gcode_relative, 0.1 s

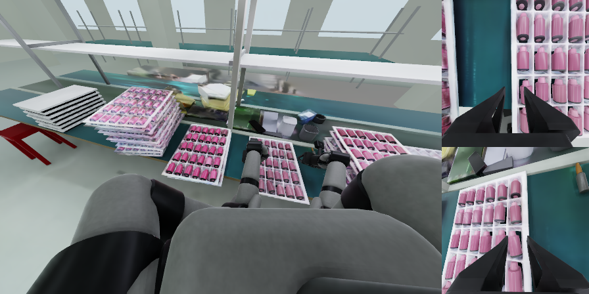R 538 -433 92, 67 10 -74, -19 -93 -30, 34. L 519 -116 96, 42 -11 -90, -20 -98 3, 34. Base. Camera 64 59 681, 70 0 -72, 1 -100 0

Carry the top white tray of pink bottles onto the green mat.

T1 G91 G1 X-0.5 Y0.1 Z-0.9 A0.0 B0.1 C0.0 S34.4
T2 G91 G1 X-0.7 Y-0.1 Z-0.7 A0.0 B0.0 C0.0 S34.3
